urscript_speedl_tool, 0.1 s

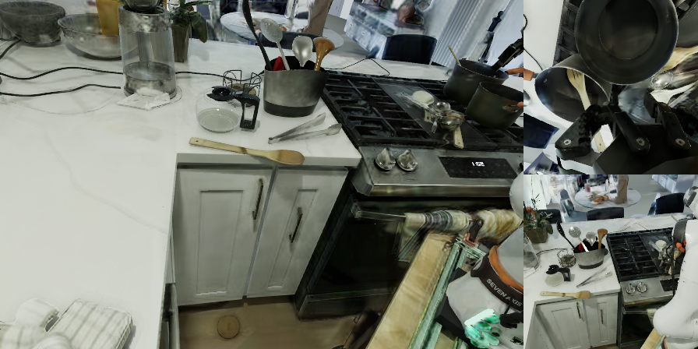R 852 229 1017, -2 93 35, -80 19 -57, 45. Camera 445, 9 63 77, 99 -15 0

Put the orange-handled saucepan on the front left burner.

speedl(in_tool([0.069, 0.068, 0.004, -0.10, 0.43, 0.18]), a=5)
rq_move(127)
